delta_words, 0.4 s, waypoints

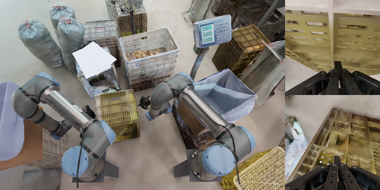R -54 1382 626, -64 76 2, 27 25 -93, 0. L -432 1376 520, 59 78 18, 28 0 -96, 1. Camera 1733, -2 88 47, 100 2 0

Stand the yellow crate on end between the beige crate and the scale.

R right 0 tipaway 0 close 1 L left 10 up 1 near 2 cw 1 close 1
